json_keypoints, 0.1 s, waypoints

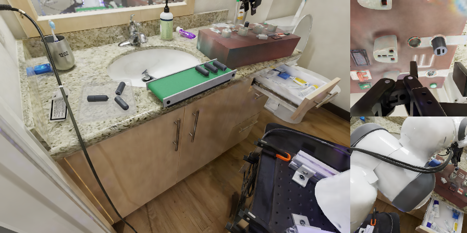R 649 410 170, 41 -26 -87, 64 77 7, 45. Camera -309 314 354, 65 30 -70, 45 -89 4
{"arm": {"points": [599.6, 441.9, 275.1, 628.4, 385.5, 168.2, 669.5, 435.1, 172.6]}}

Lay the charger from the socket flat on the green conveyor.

{"arm": {"points": [592.3, 469.3, 215.7, 645.4, 395.9, 130.8, 680.7, 449.5, 130.7]}}
